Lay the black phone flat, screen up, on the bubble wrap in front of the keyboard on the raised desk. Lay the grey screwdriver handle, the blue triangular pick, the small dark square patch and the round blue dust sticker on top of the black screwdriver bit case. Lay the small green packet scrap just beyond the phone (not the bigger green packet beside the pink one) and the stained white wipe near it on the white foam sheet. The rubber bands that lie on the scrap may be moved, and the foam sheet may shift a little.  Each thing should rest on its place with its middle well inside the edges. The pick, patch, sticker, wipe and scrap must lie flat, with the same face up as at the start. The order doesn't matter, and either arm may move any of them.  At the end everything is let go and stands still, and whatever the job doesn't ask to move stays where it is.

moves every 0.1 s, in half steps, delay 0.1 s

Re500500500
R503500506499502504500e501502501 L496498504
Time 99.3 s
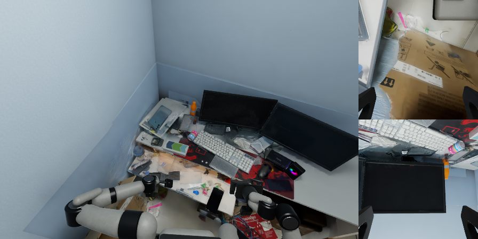C550 R579701329505562578400500506089e613718240 L472768340499600501496501400089e414682290

R504500510499502507500e501502504 L496498504
R506502514497502509500e503502508 L497500503
R509500520499502510500e504502510 L497500503
R513500524499504513500e504502513 L496498504
R512502528499504516500e506502514 L497498503
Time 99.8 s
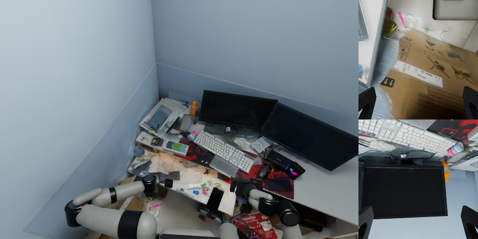C550 R581702333502565576400495507089e614718242 L472768340499600501496501400089e414682290

R512504531497504517500e507502518
R513506535496504518500e507502521
R512506540494506520500e507500524
R512508542494506520500e509500525
R512512545494506520500e507500527
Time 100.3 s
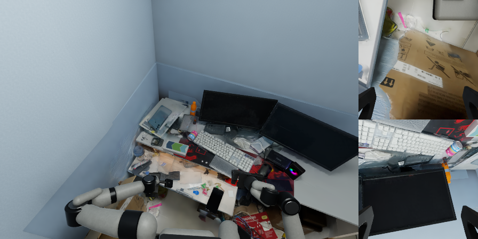C550 R583706341495569572402481511089e615718247 L472768340499600501496501400089e414682290

R510516547493506521500e509500528
R509520548490506521500e507498530
R506522548490506521500e509496531
R503524551492506520500e509496531
R500530551490506518500e507496532
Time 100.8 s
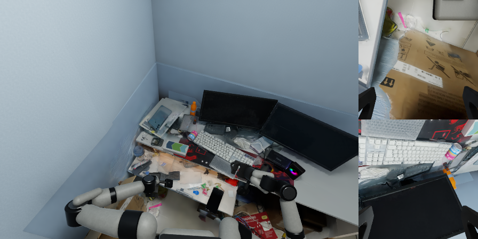C550 R584713353485574566408466518089e617718254 L472768340499600501496501400089e414682290

R498534551487508518500e506494534
R493536550486508517500e506492534
R490540547486506517500e506490534
R488544544486506514500e504490532
R488550541485508513500e504490532
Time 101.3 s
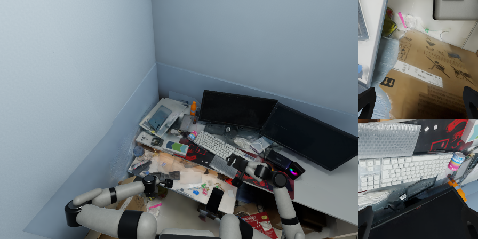C550 R582726364478581555414457529089e619716262 L472768340499600501496501400089e414682290

R483554537485506510500e503488531
R482556533484506507500e502486530
R478558526484506507500e502486530
R476560521483506506500e500486528
R477564514483506503500e499484527
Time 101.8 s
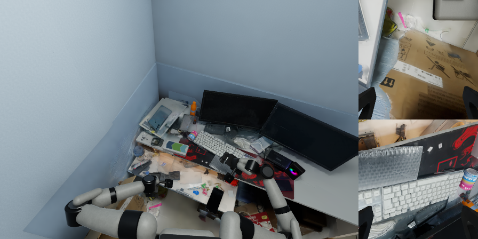C550 R576743370475588541419458540089e619713269 L472768340499600501496501400089e414682290

R476562507484506502500e499484524
R476562502486504500500e497482523
R477566495484504496500e497482523
R480566489486504494500e497482520
R482562485486502494500e496482518
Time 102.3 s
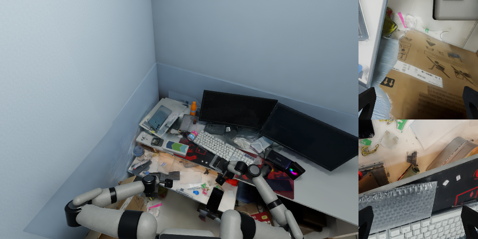C550 R569762367477594527419466548089e619709275 L472768340499600501496501400089e414682290

R486562477486502494500e496480516
R488560475489502492500e496480513
R488556472490500490500e496482513
R494556466490500490500e496482510
R495550465491500492500e497482509
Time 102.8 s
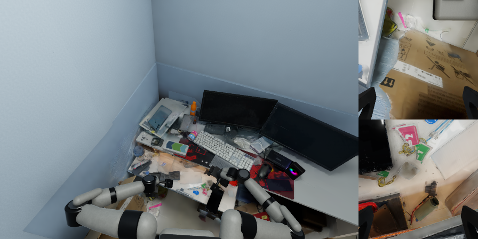C550 R566779358484598514417479552089e618705278 L472768340499600501496501400089e414682290

R498548462490500490500e496482507
R504544462491500489500e496482507
R504538465494498489500e496484504
R504534465494498492500e497484503
R508532466496498493500e497486503
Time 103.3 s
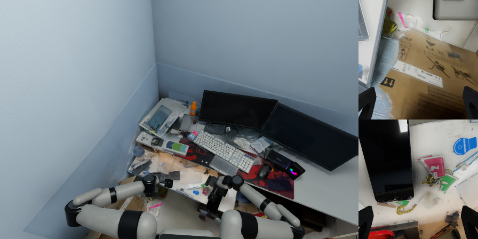C550 R566790346493600504414492551089e617701279 L472768340499600501496501400089e414682290

R508528469497498492500e497486503
R508524472497498492500e499488501
R508522474497500494500e499490501
R507518482499500496500e499492501
R506514483499500496500e499494501
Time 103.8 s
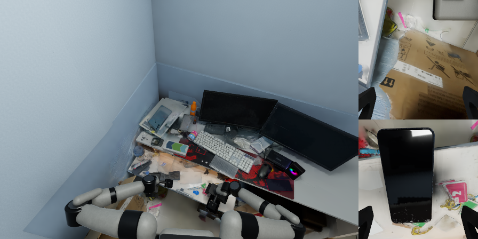C550 R567797337499600499413499550089e616698279 L472768340499600501496501400089e414682290

R506508491e499496501
R503504497e500498500
Re500500500
hold
hold
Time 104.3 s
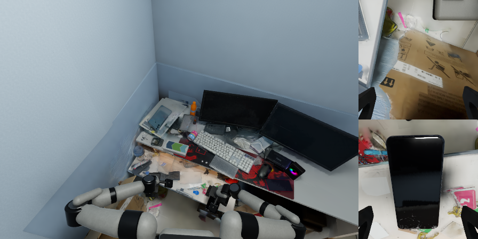C550 R568798335500600499413501550089e616697279 L472768340499600501496501400089e414682290

hold
R497502503
hold
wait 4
R503522506501498499500
R507544513
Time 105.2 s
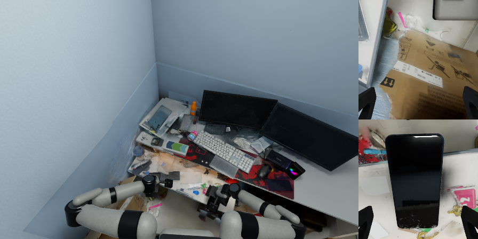C550 R569799337501600501413500550089e616699279 L472768340499600501496501400089e414682290

R507556510497496500500
R503548508
R499530510
R499524507
R499524504
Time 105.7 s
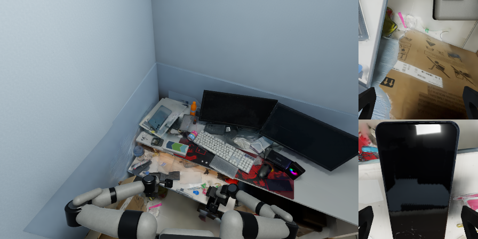C550 R571809339501600500413501549089e614705282 L472768340499600501496501400089e414682290

R500522503
R497514500
R497510503
R500510503
R499512501
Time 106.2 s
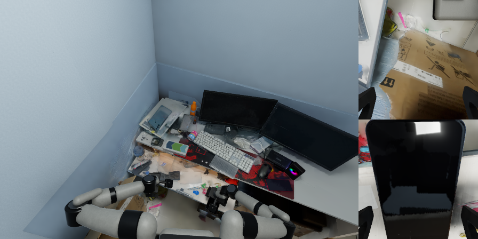C550 R571813339501600500413501549089e613708283 L472768340499600501496501400089e414682290

R500512500
R499512501
R499508501
R499506501
hold
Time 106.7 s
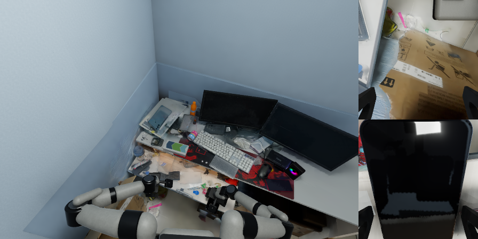C550 R571815339501600500413501549089e613710283 L472768340499600501496501400089e414682290

hold
hold
hold
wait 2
R499502499500500500471
R501502499500500500471
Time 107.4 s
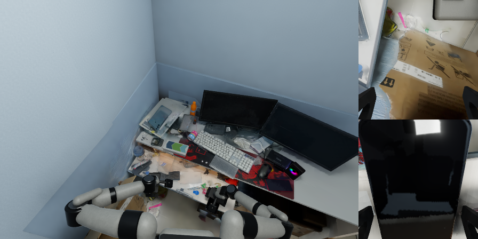C550 R571815340501600500413501548077e613710283 L472768340499600501496501400089e414682290

R497502497500500500483
R497502497500500500485
R497502497500500500485
R497502497500498500485
R499488496
R497474497
R500456500500506500490
R503442506500512500490
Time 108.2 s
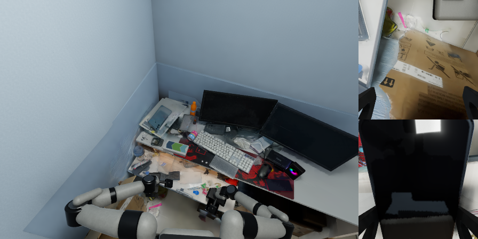C550 R570814338501600499412501548076e613709282 L472768340499600501496501400089e414682290

R509432514501524499490
R510430513501534499490
R509426511500540497490
R509424508500540497490
R507422510501538499490
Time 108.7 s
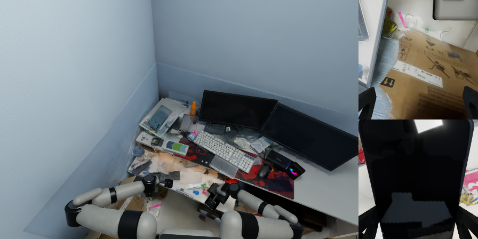C550 R571797340500600499430500572076e616698279 L472768340499600501496501400089e414682290

R509422508500538497490
R507422507500540497490
R504422507500540500490
R506424508500538500490
R509426511500538497490
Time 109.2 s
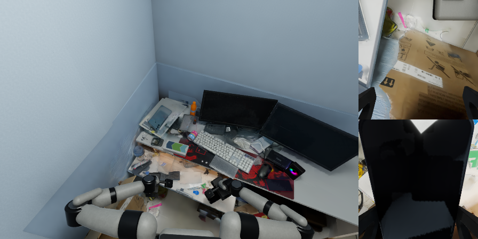C550 R571780341500600499459501591076e617688276 L472768340499600501496501400089e414682290

R510430524501540499490
R507440530500538500490
R512458540500538500490
R507468549500538500490e488498533
R512480559500540500490e483508543
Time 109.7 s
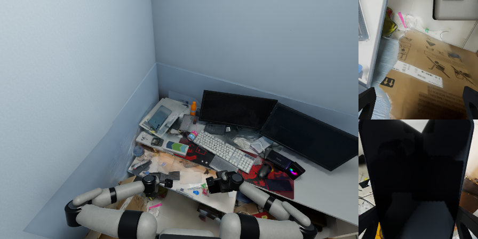C550 R575770349500600499494501600076e616686279 L472768340499600501496501400089e414682290

R515482568501538499490
R512484573501538501490
R510490566500538503490
R510490566500538503490
R509490565500538503490
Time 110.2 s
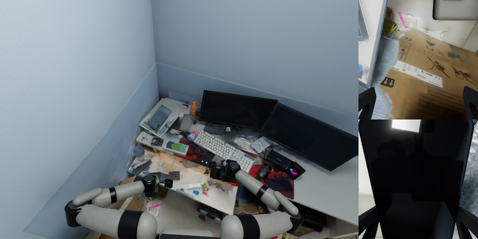C550 R581769366501600499529501596076e612692290 L472768340499600501496501400089e414682290

R508490566501538501490
R505490561501536501490
R500490540501522501490
R499494530501516501490
R504498530500518500490
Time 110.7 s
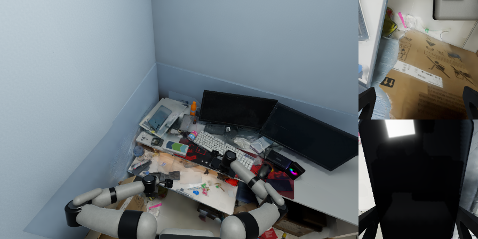C550 R583770377500600499552501585076e605698299 L472768340499600501496501400089e414682290

R504494524500514500490
R494498517
R496502513
R499508513
R501508510
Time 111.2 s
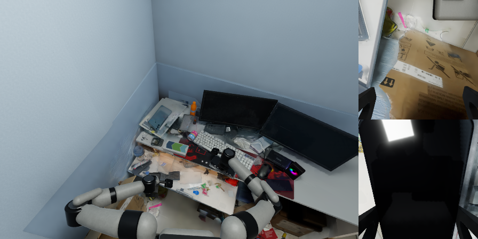C550 R584772381500600498558502581076e602700303 L472768340499600501496501400089e414682290

R500502508
R499498507
R499498507
R499502507
R499498507
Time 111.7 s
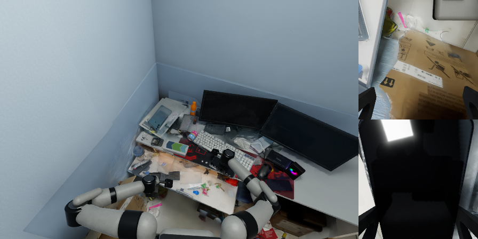C550 R584775381500600498558502581076e602702303 L472768340499600501496501400089e414682290

R499496507
R500498506
R500496506
R500494506
R500494506
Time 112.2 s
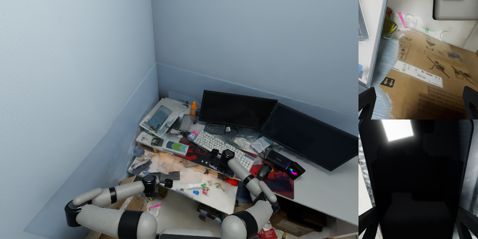C550 R584776381500600498558502581076e602703303 L472768340499600501496501400089e414682290

R500494506
R499494504
R500494503
R500496503
hold
R500498500501500501514
R500498500500500500509
R499500499500500500507
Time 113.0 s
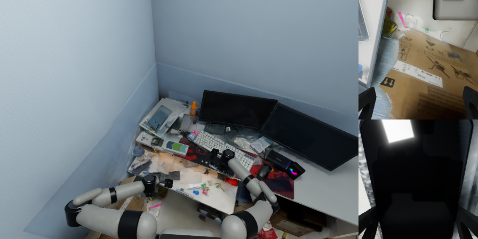C550 R584776382500600499558501581084e602703303 L472768340499600501496501400089e414682290

hold
R500502497
R499502496
R488486475
R480470452
R484468453501484496500
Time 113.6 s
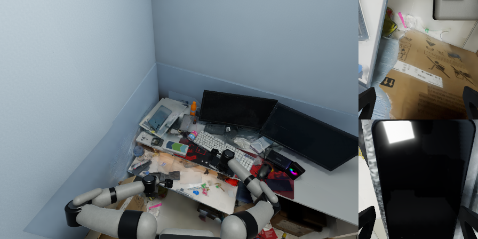C550 R581773378499600499557501582084e604700301 L472768340499600501496501400089e414682290

R497468466504468493500
R498468473506462491500
R498466473507462493500
R494476472507462493500
R494484472507462490500
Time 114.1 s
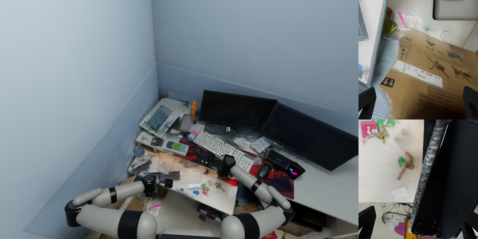C550 R578766370504600504528496596084e610692293 L472768340499600501496501400089e414682290

R491492469507462490500
R486492469507462493500
R487496468507462493500
R487498468506462491500
R484500465506462491500
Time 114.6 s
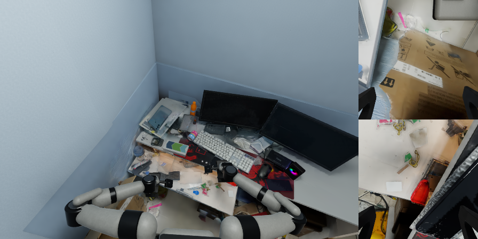C550 R573765361508599510493490599084e614686285 L472768340499600501496501400089e414682290

R484496468508462491500
R484498468507462493500
R484498465507462493500
R483498466507462493500
R483498466506460491500
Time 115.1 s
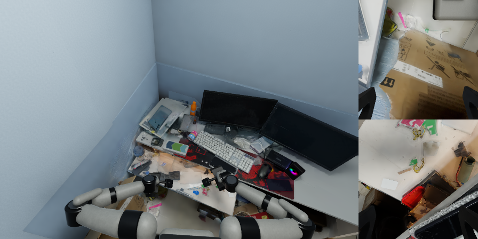C550 R568766351509598518459487590084e615680278 L472768340499600501496501400089e414682290

R484498470507462493500e496468479
R483500469507462493500e493466479
R486500480508462491500
R491502489510462490500
R491518486507462493500
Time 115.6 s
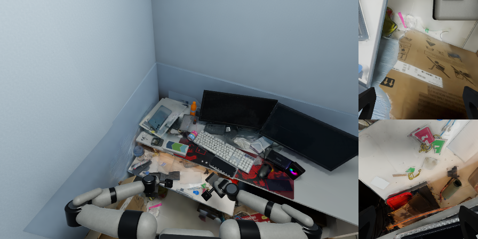C550 R563767344508596527430486570084e615676274 L472768340499600501496501400089e414682290

R491524489506462494500
R494530500506462494500
R500540503504462493500
R496546504504460493500e492510526
R492546506504460493500e490512530
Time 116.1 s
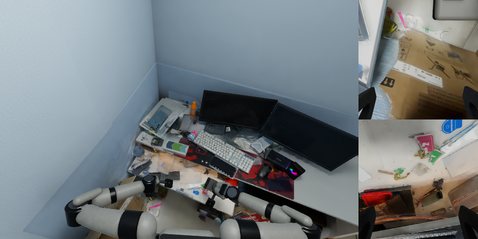C550 R562775343502594533410488541084e614677275 L472768340499600501496501400089e414682290

R494538514506460491500
R493534521508460494500
R494542511506460494500
R496544507504462493500
R494546506504462493500
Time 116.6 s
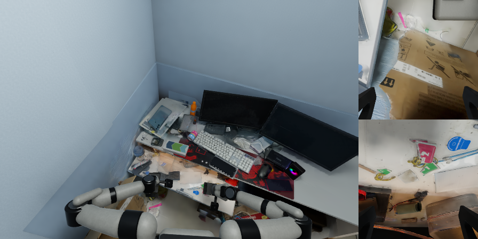C550 R561785347497592538400494507084e613682281 L472768340499600501496501400089e414682290

R493546507503460494500
R494546506503460494500
R494542509504460493500
R499548518503466494500
R502552530501470496500
